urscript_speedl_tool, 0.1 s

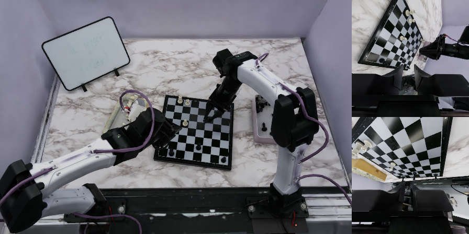R 127 848 470, -28 95 -14, 82 15 -55, 17. L -1 804 394, 41 64 65, 56 -74 37, 34. Camera 953, 1 88 48, 100 -1 0

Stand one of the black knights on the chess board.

speedl(in_tool([-0.087, -0.062, 0.057, 0.08, -0.31, 0.08]), a=5) # right
rq_move(255) # right
speedl(in_tool([0.016, 0.008, -0.006, 0.02, 0.04, -0.02]), a=5) # left
rq_move(154) # left
